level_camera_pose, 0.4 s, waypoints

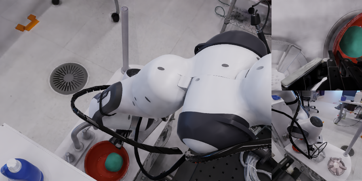R -59 1057 395, -18 94 -28, -54 -33 -77, 7. Camera 1088, 0 86 51, 100 0 0
R485764349482594472446467423007

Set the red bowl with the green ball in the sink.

R485767349480594470446465423002
